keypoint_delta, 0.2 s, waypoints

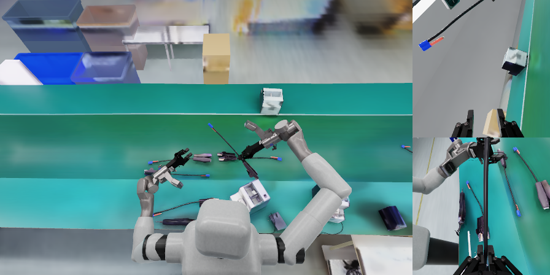R 143 1014 535, -78 57 -25, 12 53 84, 6. L -126 1061 594, 78 -17 60, 31 94 -14, 35. Camera 1312, -2 84 55, 100 3 0

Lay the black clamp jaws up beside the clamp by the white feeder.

R477512492476454503472452489 L516484505514488475527493457
